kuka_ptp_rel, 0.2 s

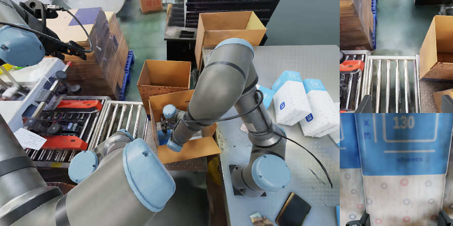R joints -24 -130 -125 -24 84 -36, 323 -25 167, 4 -17 -98, 98 22 0, 77. L joints -45 -53 -110 -85 71 41, 373 405 760, 50 0 -86, -1 -100 -1, 87. Camera -106 -8 1102, 54 5 -84, 3 -100 -4

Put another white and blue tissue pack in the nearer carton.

R: PTP_REL {A1 -0.05, A2 0.01, A3 0.02, A4 -0.02, A5 0.08, A6 -0.06}
R: GRIP(44.9)
